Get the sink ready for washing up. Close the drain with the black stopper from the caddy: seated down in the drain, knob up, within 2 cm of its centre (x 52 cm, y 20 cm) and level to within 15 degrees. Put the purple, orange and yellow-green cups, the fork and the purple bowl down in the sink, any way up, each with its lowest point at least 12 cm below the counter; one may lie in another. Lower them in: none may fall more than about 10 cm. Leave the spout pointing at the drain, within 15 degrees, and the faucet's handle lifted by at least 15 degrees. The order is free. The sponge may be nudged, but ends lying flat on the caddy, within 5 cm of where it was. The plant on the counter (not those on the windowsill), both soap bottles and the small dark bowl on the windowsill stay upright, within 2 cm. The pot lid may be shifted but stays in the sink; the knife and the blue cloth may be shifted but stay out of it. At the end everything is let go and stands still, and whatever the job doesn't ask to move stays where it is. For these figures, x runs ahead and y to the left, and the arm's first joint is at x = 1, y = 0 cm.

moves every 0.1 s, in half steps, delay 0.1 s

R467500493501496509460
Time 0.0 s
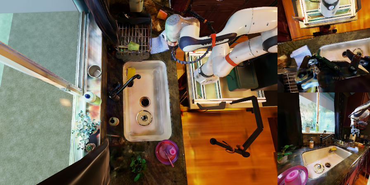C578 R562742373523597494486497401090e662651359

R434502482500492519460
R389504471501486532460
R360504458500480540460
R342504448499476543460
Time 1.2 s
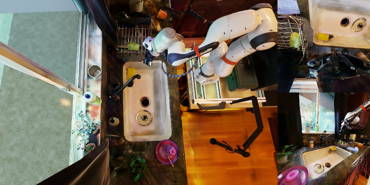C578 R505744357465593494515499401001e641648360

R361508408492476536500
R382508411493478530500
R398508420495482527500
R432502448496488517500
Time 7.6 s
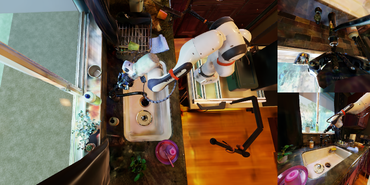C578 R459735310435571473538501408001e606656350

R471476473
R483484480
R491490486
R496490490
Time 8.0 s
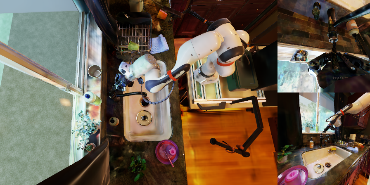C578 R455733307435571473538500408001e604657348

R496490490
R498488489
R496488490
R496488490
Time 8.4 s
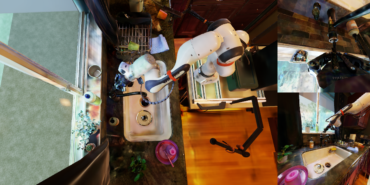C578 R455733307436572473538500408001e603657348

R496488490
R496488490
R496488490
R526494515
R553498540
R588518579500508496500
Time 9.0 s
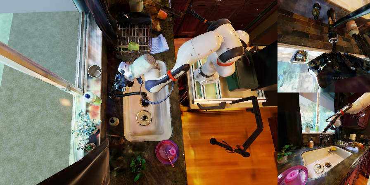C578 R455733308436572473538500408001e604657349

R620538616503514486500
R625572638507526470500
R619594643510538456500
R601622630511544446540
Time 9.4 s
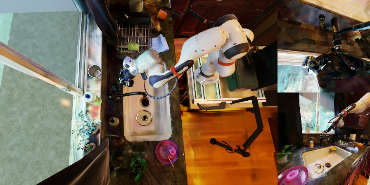C578 R464737321439577480530499405001e609654352

R582640619510546444540
R561662589507542451538
R543680568504536457525
R523696540502528466513
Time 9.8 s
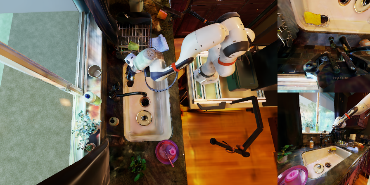C578 R475756337459591496507499400034e608655353

R509704522502524473500
R500704512501520476500
R497702507500518481500
R496688505499514484500
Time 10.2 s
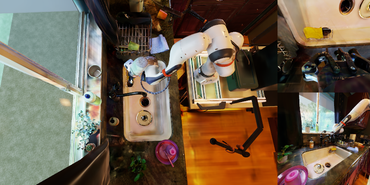C578 R477784340472596502494500400041e595663349

R497676502497514488500
R497650499496510490500
R499630498494506494500
R502610499493504497500
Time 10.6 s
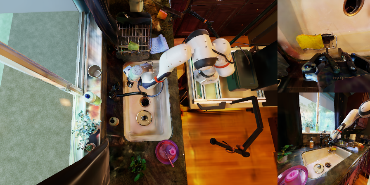C578 R475809341478597505489503401041e581675345

R503596501492504498500
R508566502492504498500
R508538502492504498500
R511516502492504498500
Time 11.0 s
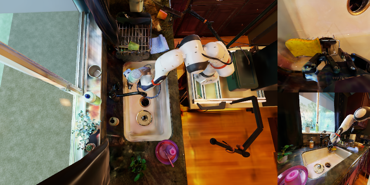C578 R474823341479598506489503401041e574684344

R514504500492504498500
R517502501492504498500
R522504501491504496500
R520504502493502497500
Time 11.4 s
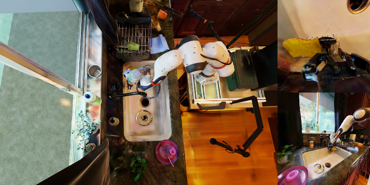C578 R473823340478598505487502401041e573685344

R519504504
R517500504
R513496501
R508494497
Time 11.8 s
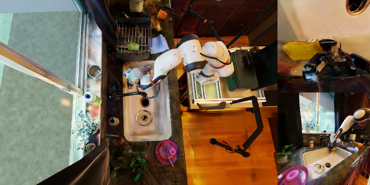C578 R475825341480598503486500401041e573685345

R505492497
R502492499
R500494500
R501498502
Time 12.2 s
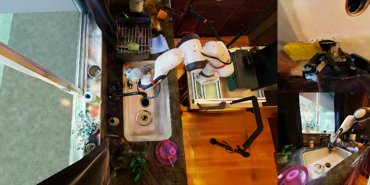C578 R476824341479598502487500401041e573684346

hold
hold
hold
hold
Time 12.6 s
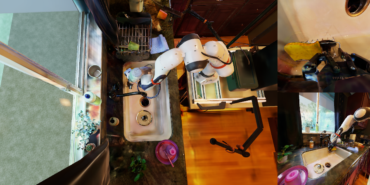C578 R476824341480598502487500401041e574683346

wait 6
R494502509500500500524
R492504517500500500524
R487504525500500500522
R485504528500500500509
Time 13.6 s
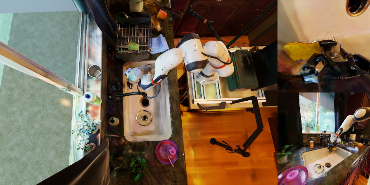C578 R476824342480598503487500401060e574683346

R481504531
R478506528
R480506517
R484506508
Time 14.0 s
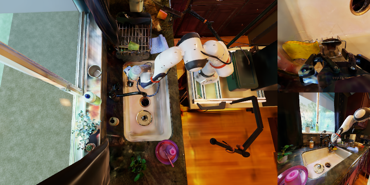C578 R475823346479598503487500401065e573683348

R486508500
R486510497
R487518494499500498481
R487528494499500498481
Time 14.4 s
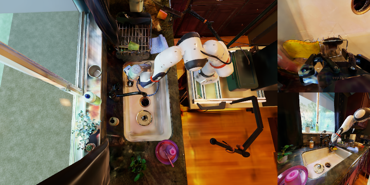C578 R475823347479598503487501401064e573684348

R486538492499500498483
R487544491
R486544492
R485542491
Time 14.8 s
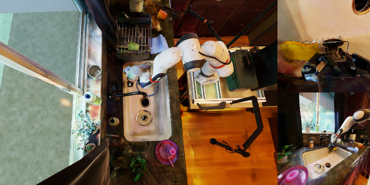C578 R475827347481598503487501401046e572686348

R484530494
R484520494
R485512495
R485508495
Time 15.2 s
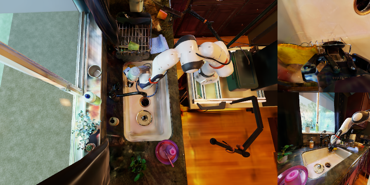C578 R474831347481598504488501401046e570689347

R487506494
R490506495
R492506498499502503460
R496506500498502501460
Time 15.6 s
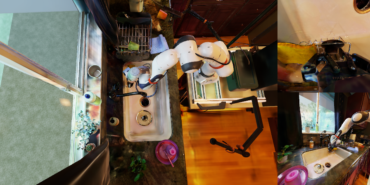C578 R473831346480598503488501401045e570690347

R498504501498502501460
R500500500500502500464
R500500500500502500464
R500500500500500500464
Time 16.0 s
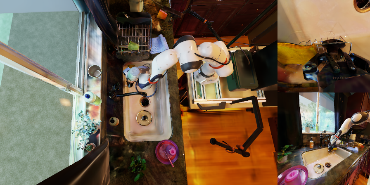C578 R472831346480598503487500401036e569690348

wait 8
R494500499500500496490
R490498499502500492490
R487496499502500480490
R486494500501500471490
R487486499502500466490
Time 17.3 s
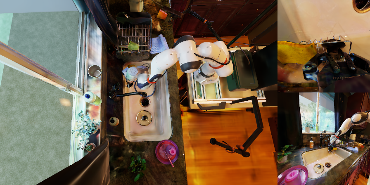C578 R472831346485599503487501401036e569691348

R490480499503500463490
R499464498502498473490
R507450496501498483490
R519424493500496496490
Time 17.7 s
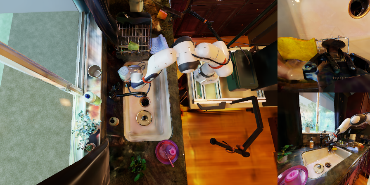C578 R472828346502600504486504401036e567694349

R532398491499496503490
R560394486498480511490
R594402483497464514490
R624430483496446519490
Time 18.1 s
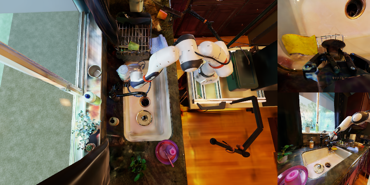C578 R471819344498600502489502401036e570688349

R643454483497436521490
R646474484495430522490
R643484483497428521490
R629494475494426520490
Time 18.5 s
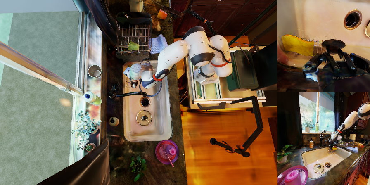C578 R484815339486599495518498402036e579675353

R616500470493426519490
R598514457492426517490
R586524448492426517490
R571542436491426515490
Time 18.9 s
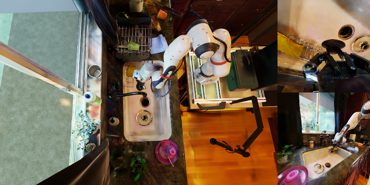C578 R498818332480596483551496414036e582672361

R560560422488424515490
R552576413487424513490
R544584408484424512490
R539588404483424511490
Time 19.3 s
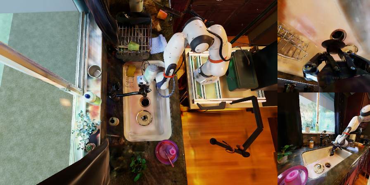C578 R506825321481594470578496438036e578678371

R533588403481424512490
R525598413483434511490
R524610426486444509490
R520610449492462505490
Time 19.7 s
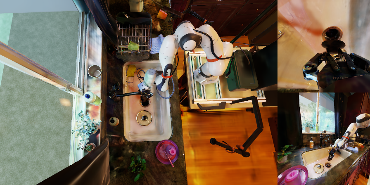C578 R510838308489590457595497468036e570694380

R516606466495476503490
R514574481499484503490
R512542490502486503490
R512516493504488502490
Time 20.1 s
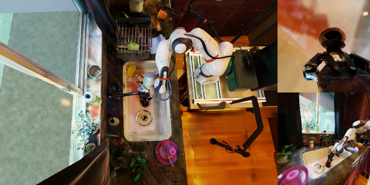C578 R511852304491587452597496476036e564709382

R514502496507488503490
R518498498507488503490
R522500498506488501490
R522500501506490501490
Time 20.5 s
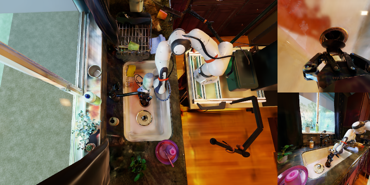C578 R510853303491587452597497477036e563711382

R518498505504494500490
R514496508
R510492508
R509492506
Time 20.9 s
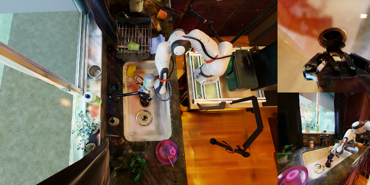C578 R512854302492588453598498481036e563711380

R507494503
R506498501
hold
hold
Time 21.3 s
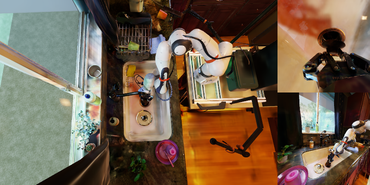C578 R513852303493588454598499481036e564709380

hold
hold
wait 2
R496502498
R496502498
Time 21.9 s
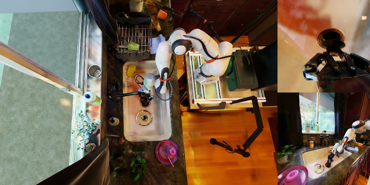C578 R513853303493588454598498481036e564709380

R496502498
R496502498
R496502498
R496502498
R496508498
R496516498
R497524495
R497532495
R497538495
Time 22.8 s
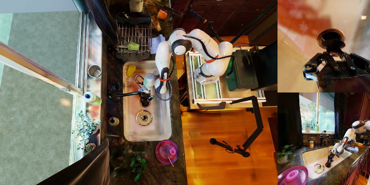C578 R513853303493588454598497480036e563710380

R496540493
R495540492
R494538487
R493538485500496504490
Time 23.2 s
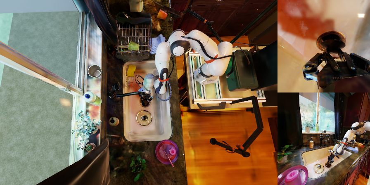C578 R513857303494588453598496479036e563713381

R494536483502496506490
R493538485495496508490
R494538490489496509490
R494538494480496510490
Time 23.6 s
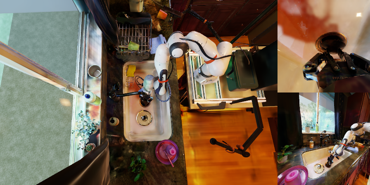C578 R513861302494588453598495479036e562717381

R494536499471496511490
R492534498471498511490
R491532496476500511490
R492534491484500508490
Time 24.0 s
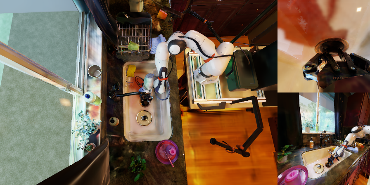C578 R514865303493583445598496481036e564727389

R495532484492498505490
R496528479496496505490
R496526479498494504490
R497524483499494506490
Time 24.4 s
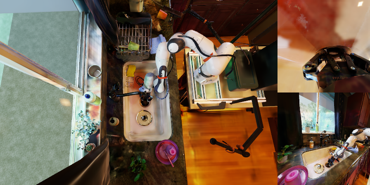C578 R513869303491580441598496479036e566735394

R499526484499494506490
R502526485499494506490
R505530485
R505534485
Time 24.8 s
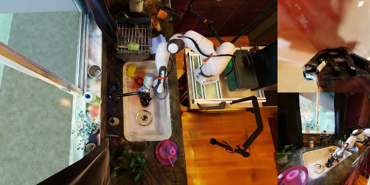C578 R512870303490580441598497480036e566736394

R505540485
R505544485
R505548485
R505554485
R505558485
R505562485
R506568484
R506572484
R506576484
R500500500500500500490
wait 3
R500498500500500500514
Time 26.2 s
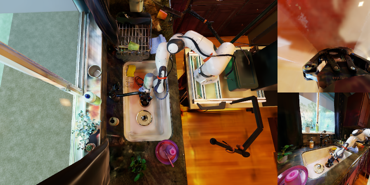C578 R512870303490580441598497480036e566736394

R500494500500500500511
R500472504500500500511
R501450509500500500505
R508418509500504496500
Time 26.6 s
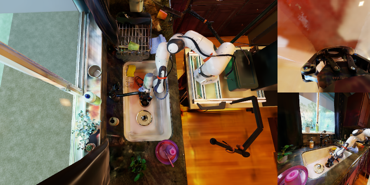C578 R511869303490580441598498480048e566735394

R520394509502508492500
R540378489503524479500
R565378468505538466500
R587384450506548456500
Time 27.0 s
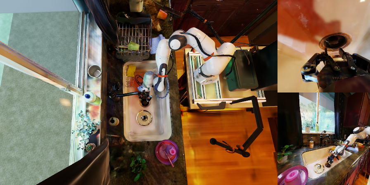C578 R510857302489579440596492472048e567726395

R595392440508552452500
R591394435510554451500
R584394435512556452500
R577388430512558455487
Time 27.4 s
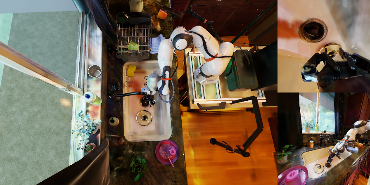C578 R522842290494581442580469449048e566707385

R572382424512558455487
R565374412511554458488
R558372404512552459500
R550370400511550462500
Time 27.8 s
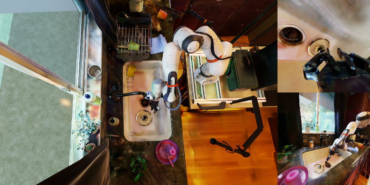C578 R531825275499583444552453429035e570689371

R544370394513548464500
R542378391510544468500
R537384387508540471500
R535400383506532480500
